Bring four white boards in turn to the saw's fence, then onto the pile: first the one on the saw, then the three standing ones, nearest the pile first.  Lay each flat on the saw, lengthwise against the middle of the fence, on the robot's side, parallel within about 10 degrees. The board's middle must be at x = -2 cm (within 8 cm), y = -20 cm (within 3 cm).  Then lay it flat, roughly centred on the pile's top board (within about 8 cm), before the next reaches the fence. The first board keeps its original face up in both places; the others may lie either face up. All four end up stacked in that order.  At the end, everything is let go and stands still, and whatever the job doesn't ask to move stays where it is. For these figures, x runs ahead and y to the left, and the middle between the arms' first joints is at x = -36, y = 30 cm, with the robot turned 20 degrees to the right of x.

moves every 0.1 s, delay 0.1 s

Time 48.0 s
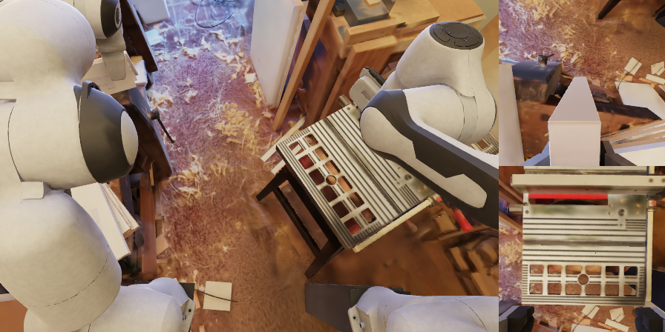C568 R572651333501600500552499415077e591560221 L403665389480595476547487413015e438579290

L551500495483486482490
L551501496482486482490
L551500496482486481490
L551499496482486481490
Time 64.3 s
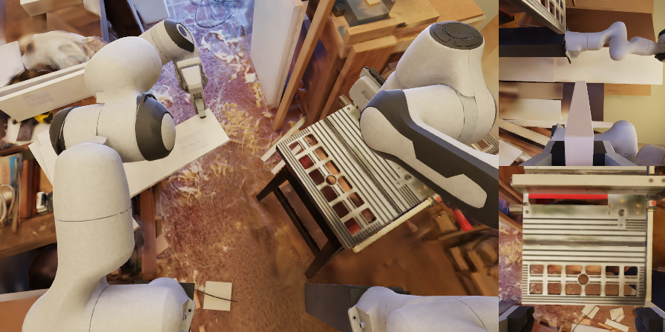C568 R572651333501600500552499415077e591560221 L465681358526511404505401490015e438618315

L453488443500531506490
L453488442500531506490
L453490441501531505490
L454491439501531505490
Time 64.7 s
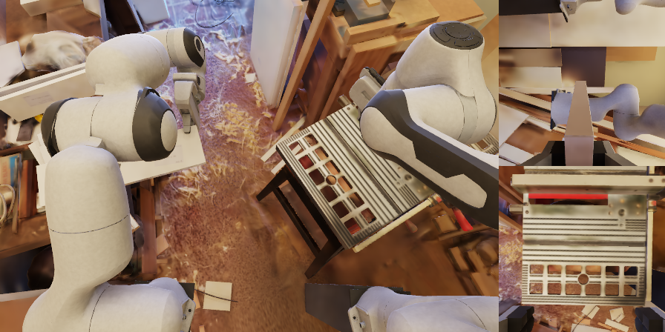C568 R572651333501600500552499415077e591560221 L454681346498511401502401489015e442608311

L454492438501531505490
L454493437501532505490
L455494437500533505490
L456495437500533506490
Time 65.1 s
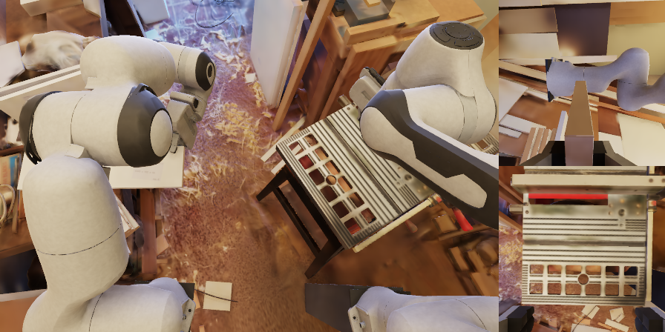C568 R572651333501600500552499415077e591560221 L446682331472511405499401489015e444596304

L457496437500534506490
L458497438500534505490
L459497439499534505490
L460496440499534505490
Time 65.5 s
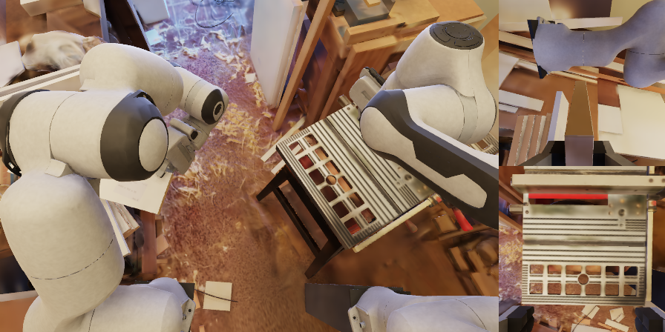C568 R572651333501600500552499415077e591560221 L438685315446508416499400491015e446586297

L460496442499535504490
L461497445499535504490
L462497447500534504490
L463498451501532504490
